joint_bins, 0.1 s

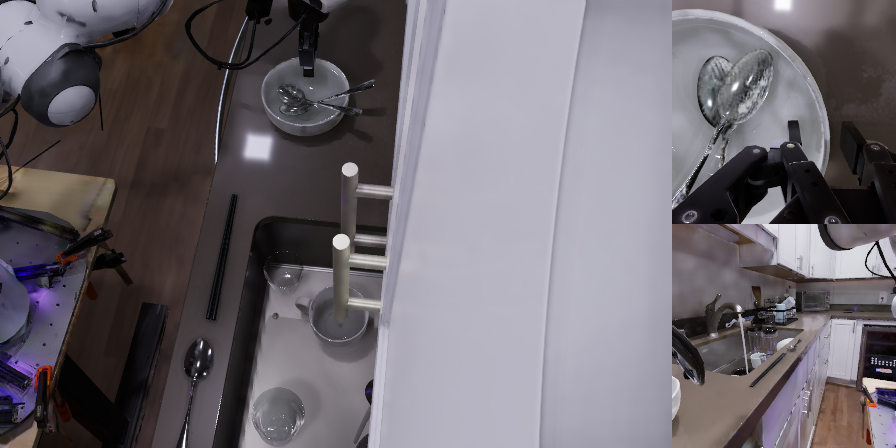R joints 44 44 2 -63 -10 99 47, 532 495 52, 0 -18 -98, -4 98 -18, 35. Camera 697 -439 1135, -6 48 -87, 99 12 0

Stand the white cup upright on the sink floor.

127 126 128 134 128 120 125 115
